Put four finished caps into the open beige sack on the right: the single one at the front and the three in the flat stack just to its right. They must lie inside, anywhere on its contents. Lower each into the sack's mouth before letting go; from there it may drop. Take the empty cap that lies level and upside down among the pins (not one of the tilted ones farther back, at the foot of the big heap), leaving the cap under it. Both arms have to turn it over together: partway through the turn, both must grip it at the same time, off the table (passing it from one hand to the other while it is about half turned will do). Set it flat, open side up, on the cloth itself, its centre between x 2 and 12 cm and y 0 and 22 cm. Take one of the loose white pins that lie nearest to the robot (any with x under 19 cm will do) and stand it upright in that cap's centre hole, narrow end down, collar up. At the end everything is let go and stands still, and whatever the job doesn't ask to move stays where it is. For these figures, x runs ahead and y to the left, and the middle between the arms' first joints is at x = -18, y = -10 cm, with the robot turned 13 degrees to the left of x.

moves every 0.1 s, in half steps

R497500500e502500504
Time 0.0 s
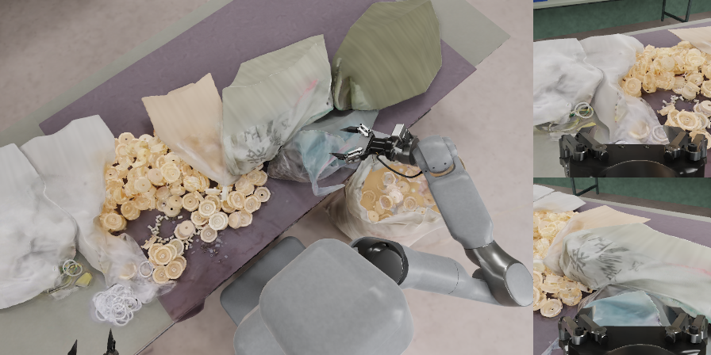C573 R555743357427558536545500589088e645714248 L386741218473555579595502531088e483709110

R485498503500496500500e503498515
R466498503502490501500e506496533
R451496503502484501500e508494550
R438494503500480503500e508490566
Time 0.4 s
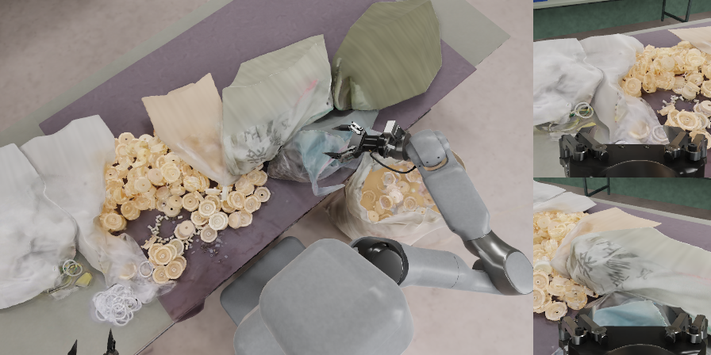C573 R547742357424558530537499593088e646713255 L386741218473555579595502531088e483709110

R423492502500478503500e505486579
R413496499502474501500e502482592
R401494491503470500500e496478603
R395496486501468498500e488472612
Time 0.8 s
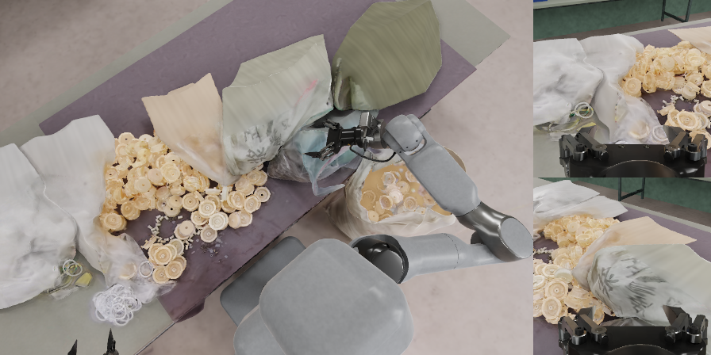C573 R528741356419557515517498599088e646709275 L386741218473555579595502531088e483709110

R388498478501466498500e479466620
R386502472503466497500e468460624
R385504463501464496500e456454627
R385508455501462493500e443446626
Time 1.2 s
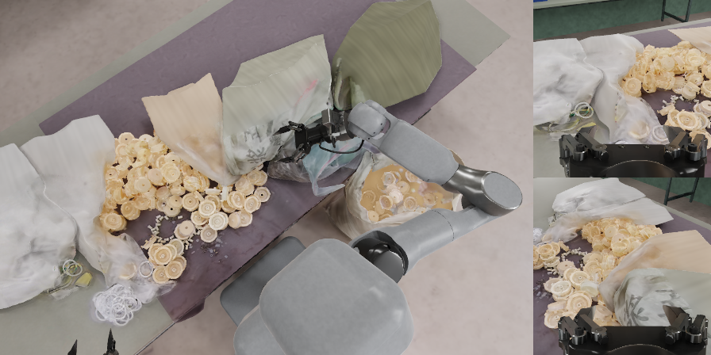C573 R504742349420559494491497600088e638700301 L386741218473555579595502531088e483709110

R391512450502462491500e430440624
R396518441503462490500e419434615
R403528436503464487500e405432606
R409530431504466485500e394426594
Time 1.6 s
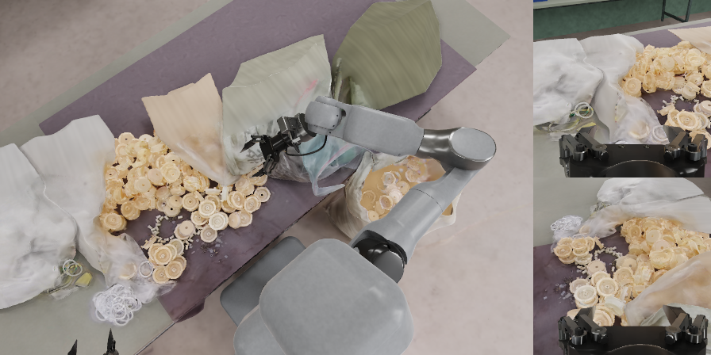C573 R482746335429566474463497593088e620686325 L386741218473555579595502531088e483709110

R421532435508466484500e387420581
R430538435508466484500e377422568
R438544437508470484500e373424554
R449546440510472482500e372426537
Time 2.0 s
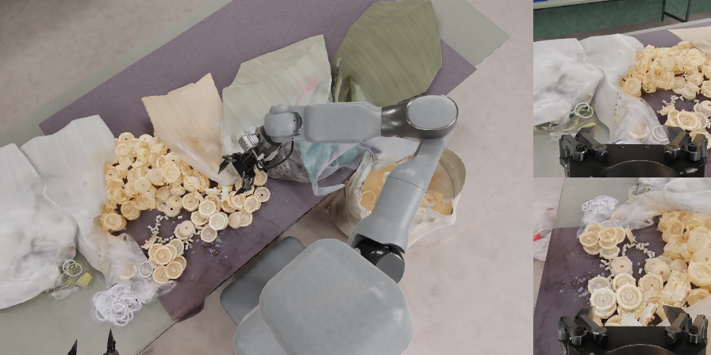C573 R467754321446575463442498581088e595670338 L386741218473555579595502531088e483709110

R459546443512472482500e370428523
R465546451514476483500e373432510
R473548457514478483500e376438497
R478546464514478483500e381444488
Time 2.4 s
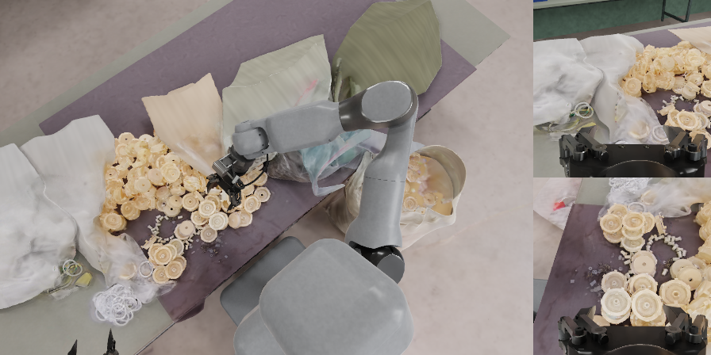C573 R461764309463585462428499569088e568656340 L386741218473555579595502531088e483709110

R482542472514480486500e390450480
R485538480514484489500e402456474
R491536485513486487500e413464470
R493530486512488489500e424470469
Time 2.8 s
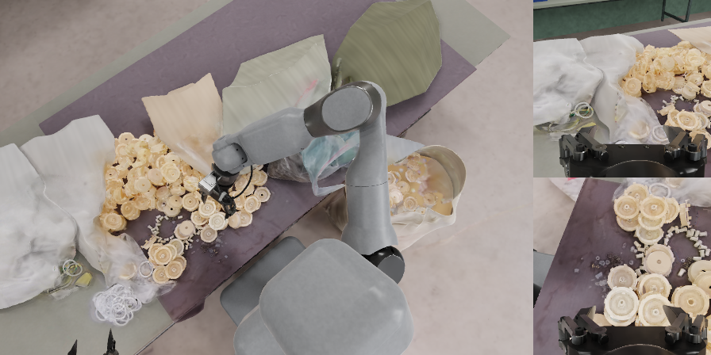C573 R458772304476591467420500560088e548648335 L386741218473555579595502531088e483709110

R494524492512490492500e438476472
R495520496509492495500e452482476
R496514499505494497500e466488482
R499506502e480492489
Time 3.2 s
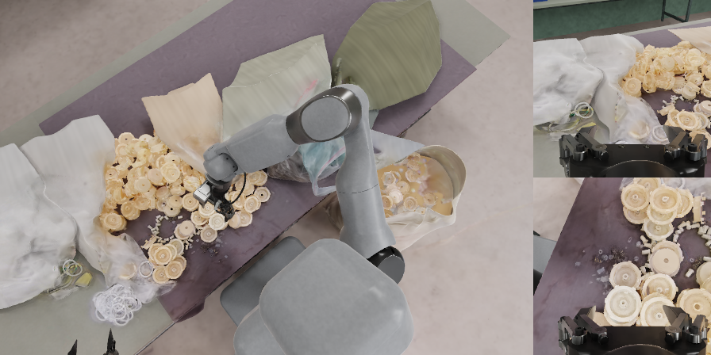C573 R458776303481594471417501555088e539644330 L386741218473555579595502531088e483709110

Re494496495
hold
hold
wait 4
R500510497501500498460
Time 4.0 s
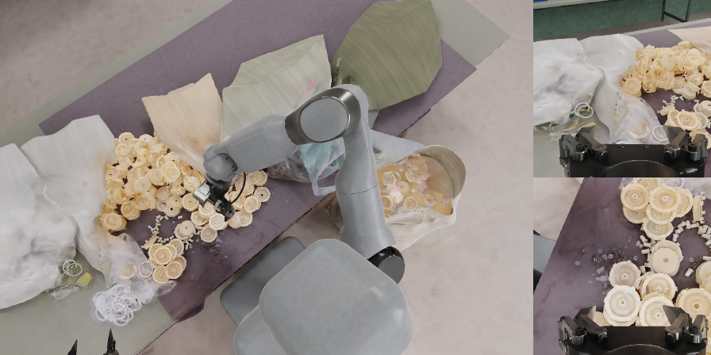C573 R457776303481594471417500555082e538644330 L386741218473555579595502531088e483709110

R499520494501500498460
R503528490500500500460
R505528491500500500466e499526517
R509528489498500499478e500528518
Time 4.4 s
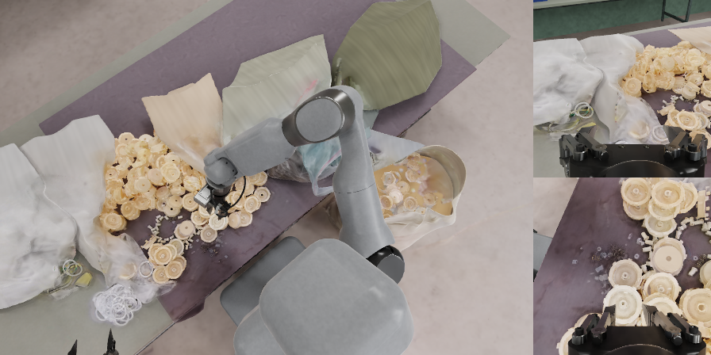C573 R457781302481594472417500555030e536647331 L386741218473555579595502531088e483709110

R505526488498500499489
R505526491
R503524490
R502524494
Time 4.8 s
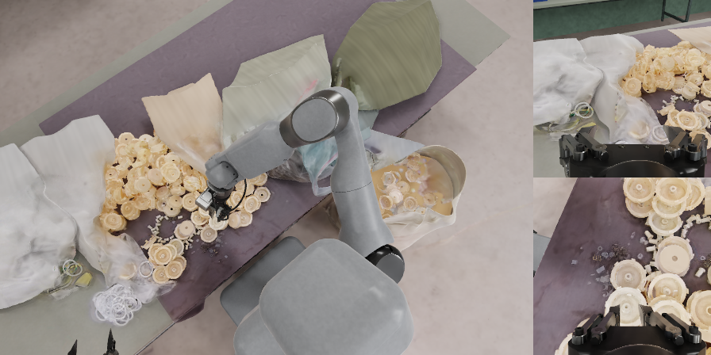C573 R457786300481594471417500555023e535650333 L386741218473555579595502531088e483709110

R503524497e502528517
R503524500e506530518
R503520497
R501518498
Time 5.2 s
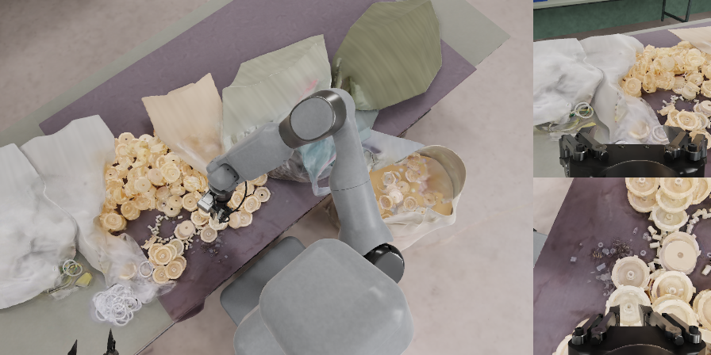C573 R458790300481594471417500555023e535655335 L386741218473555579595502531088e483709110

R500520500
R500514500
R503506500
R502502501500500500483
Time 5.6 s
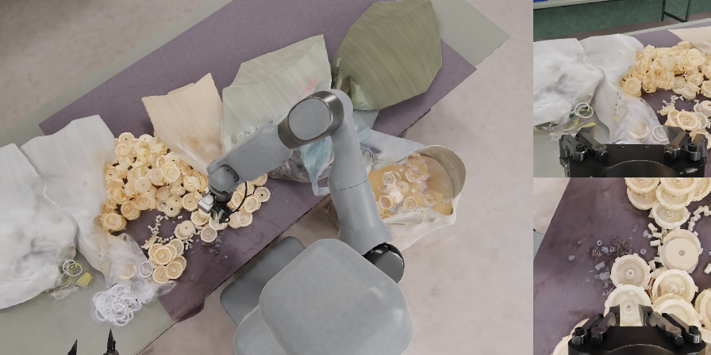C573 R458792300481594471417500555020e534656335 L386741218473555579595502531088e483709110

R501502498500500500483
R501502498500500500490
hold
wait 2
R501490498
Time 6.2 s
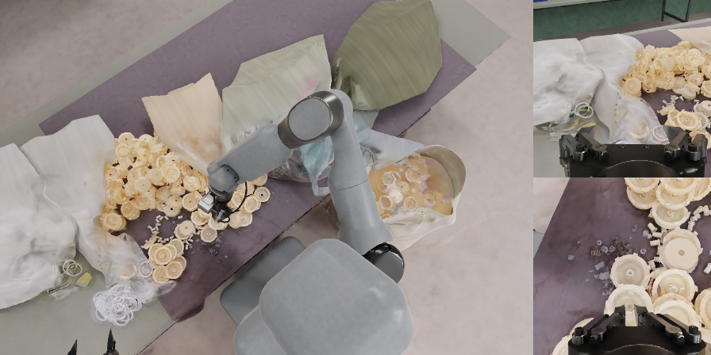C573 R458792300481594471417500555011e534656336 L386741218473555579595502531088e483709110

R501480498
R499472502
R497470500e520492504
R497470500e520492504
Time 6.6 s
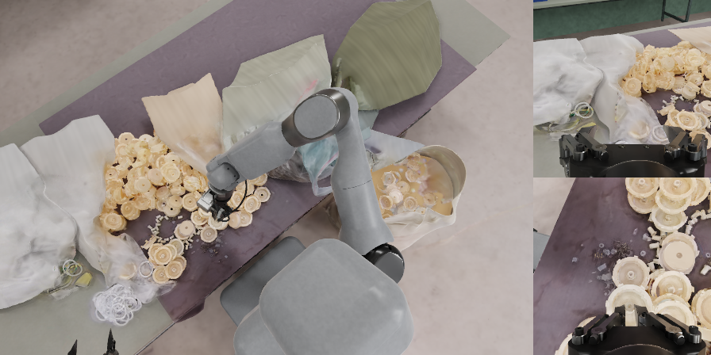C573 R458787300482594471417501556011e537654335 L386741218473555579595502531088e483709110

R497470497
R501472496
R502472491
R505476488
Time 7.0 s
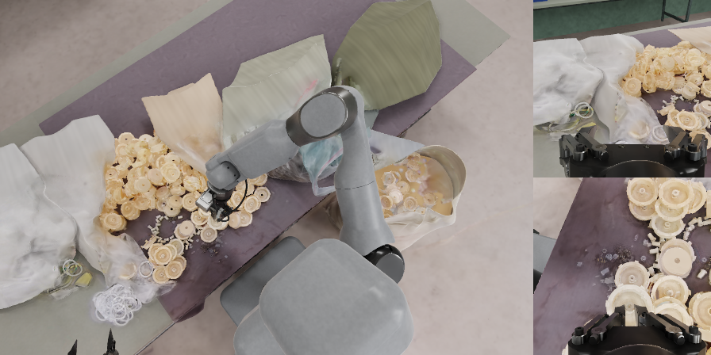C573 R459782299481594471417500555011e539651335 L386741218473555579595502531088e483709110

R505478484
R508480481
R508480481
R508482481
